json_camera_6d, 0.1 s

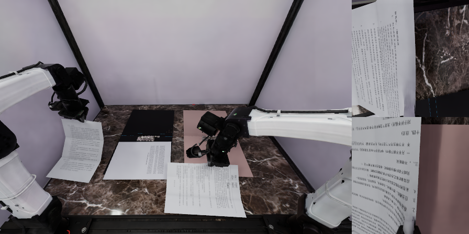R 142 190 532, -14 74 66, 6 -66 75, 8. L -436 12 602, -19 63 76, 14 -74 65, 8. Camera 582, -1 -76 -64
{"right": {"position": [0.142, 0.190, 0.532], "rotation": [-0.988, -0.145, -0.053, 0.057, -0.659, 0.750], "gripper": 0.008}, "left": {"position": [-0.436, 0.012, 0.602], "rotation": [-0.972, -0.228, -0.049, 0.142, -0.744, 0.653], "gripper": 0.008}}

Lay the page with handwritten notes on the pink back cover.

{"right": {"position": [0.184, 0.156, 0.553], "rotation": [-0.989, -0.117, -0.095, 0.003, -0.642, 0.767], "gripper": 0.000}, "left": {"position": [-0.445, -0.004, 0.512], "rotation": [-0.916, -0.385, 0.115, 0.388, -0.775, 0.498], "gripper": 0.000}}
